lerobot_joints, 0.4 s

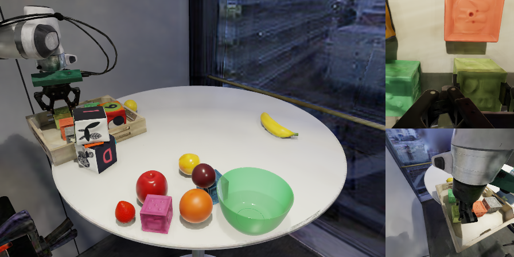R joints 25 25 19 -117 -9 141 -23, 427 420 43, -3 3 -100, -96 28 3, 48. Camera 185 -490 448, 60 64 -48, 72 -69 0
{"j1.pos": 25.3, "j2.pos": 25.1, "j3.pos": 19.0, "j4.pos": -116.5, "j5.pos": -9.0, "j6.pos": 140.6, "j7.pos": -22.8, "grip.pos": 55}

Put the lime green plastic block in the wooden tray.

{"j1.pos": 26.5, "j2.pos": 24.3, "j3.pos": 17.7, "j4.pos": -117.3, "j5.pos": -10.5, "j6.pos": 140.9, "j7.pos": -21.0, "grip.pos": 9}
